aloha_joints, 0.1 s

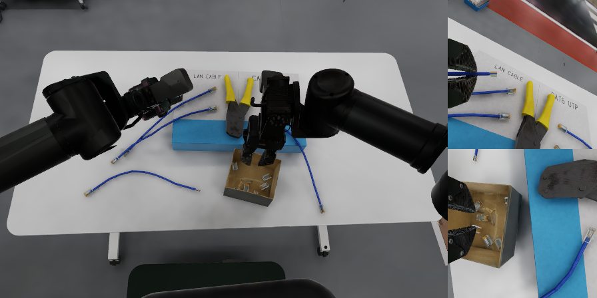R joints -78 -36 91 -85 -167 33 -78, 418 -113 110, -12 3 -99, -12 -99 -1, 20. L joints -66 43 -76 -103 36 48 -2, 609 86 155, 65 -36 -67, -75 -43 -49, 4. Camera 131 20 862, 40 -7 -92, -2 -100 6
[-1.152, 0.754, -1.332, -1.797, 0.632, 0.833, -0.038, 0.05, -1.356, -0.635, 1.592, -1.483, -2.915, 0.583, -1.368, 0.21]

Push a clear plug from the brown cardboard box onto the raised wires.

[-1.155, 0.753, -1.331, -1.798, 0.631, 0.833, -0.036, 0.00, -1.348, -0.635, 1.593, -1.501, -2.945, 0.534, -1.389, 0.22]
